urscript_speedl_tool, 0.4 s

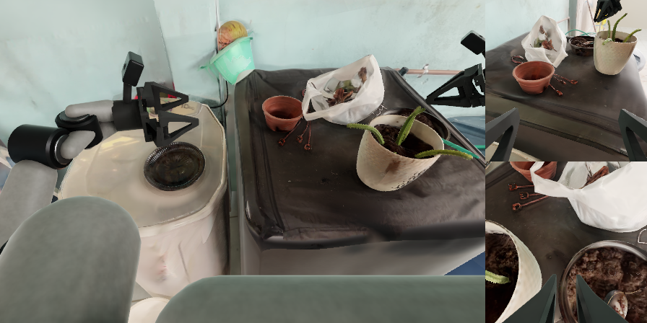R 444 302 498, -64 65 40, 61 11 79, 17. L -114 276 418, 92 14 36, 36 0 -93, 89. Base. Camera 472, 0 72 70, 100 1 0

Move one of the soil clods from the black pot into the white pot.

speedl(in_tool([-0.028, 0.060, 0.076, -0.30, -0.50, 0.15]), a=5) # right
rq_move(182) # right
speedl(in_tool([0.000, 0.000, 0.000, 0.00, 0.00, 0.00]), a=5) # left
rq_move(3) # left
set_base([0.000, 0.000, 0.000])
